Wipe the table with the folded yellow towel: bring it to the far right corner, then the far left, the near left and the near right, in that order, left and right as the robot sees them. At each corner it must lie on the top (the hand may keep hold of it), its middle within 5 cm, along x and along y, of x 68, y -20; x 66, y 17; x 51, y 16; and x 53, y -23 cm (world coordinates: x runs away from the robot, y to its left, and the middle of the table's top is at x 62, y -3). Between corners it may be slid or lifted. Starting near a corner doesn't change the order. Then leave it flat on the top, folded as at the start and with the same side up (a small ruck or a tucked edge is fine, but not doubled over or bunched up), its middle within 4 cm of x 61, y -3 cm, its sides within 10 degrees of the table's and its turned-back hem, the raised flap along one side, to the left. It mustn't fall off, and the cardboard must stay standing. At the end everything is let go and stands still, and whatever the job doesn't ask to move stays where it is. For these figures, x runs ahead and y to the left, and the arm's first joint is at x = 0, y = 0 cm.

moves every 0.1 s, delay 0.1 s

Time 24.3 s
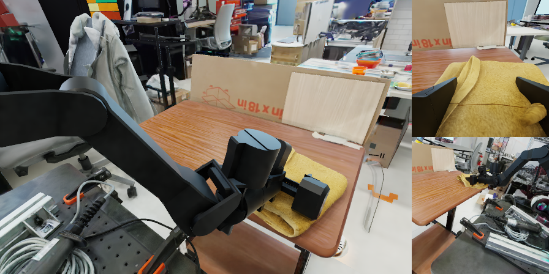C532 R537579339565529570573501432086

R499504508499498501500
R494502512499497501500
R491503514
R490503514500497500500
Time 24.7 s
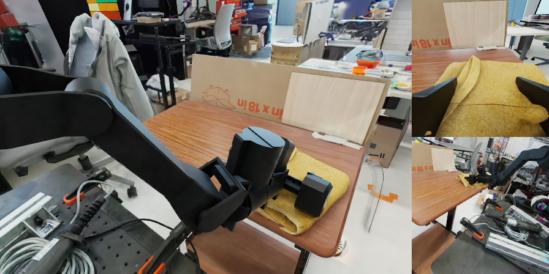C532 R538579341564529571574501432086

R490503514
R491503513500498501500
R490504513499498501500
R490504513499497501500
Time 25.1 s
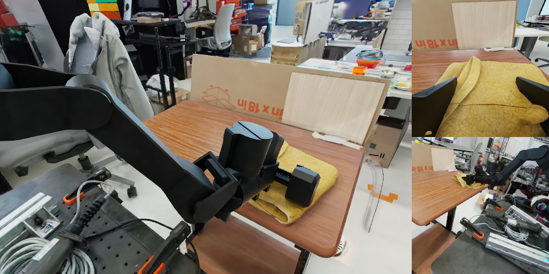C532 R535579347563529572575501434086

R490504513
R491504513500498501500
R491503514500497500500
R490503514499497500500
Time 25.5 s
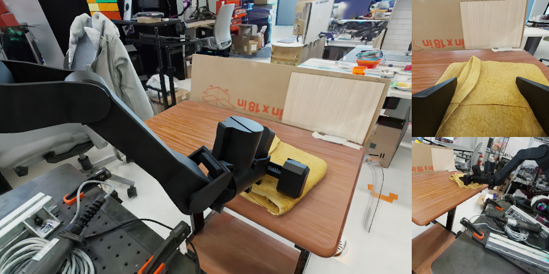C532 R532579351561529574577501436086

R491503513499498501500
R491503514499498501500
R491504513500498501500
R491503513500497501500
